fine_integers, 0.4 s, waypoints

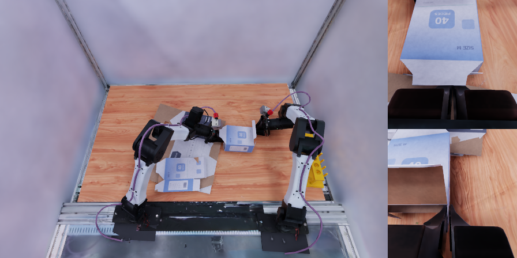R 433 -212 27, 1 96 -29, 99 -5 -13, 2. L 373 -59 32, -6 -95 -31, -100 5 4, 0. Camera -146 34 953, 53 5 -85, 6 -100 -2
43329,-21170,2690,-15037,-12945,-9754,244,37281,-5943,3246,14112,-14341,9807,0

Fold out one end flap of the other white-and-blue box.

43307,-21311,2497,-15057,-13016,-9708,0,38359,-6285,3740,13931,-14388,10270,0
